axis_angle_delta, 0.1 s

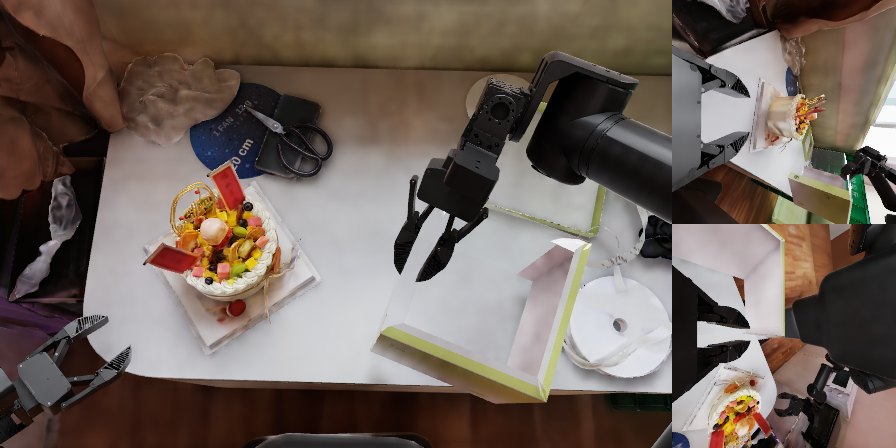R 333 -109 262, -67 38 -64, 45 89 5, 20. L 277 347 66, 63 -70 -34, -74 -67 0, 61. Camera 164 -3 992, 30 -1 -95, -2 -100 0

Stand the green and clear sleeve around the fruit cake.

right position: 3.0 -1.5 1.4; rotation: 0.00 -0.03 -1.00 14.5; gripper: 1.3
left gripper: 6.0
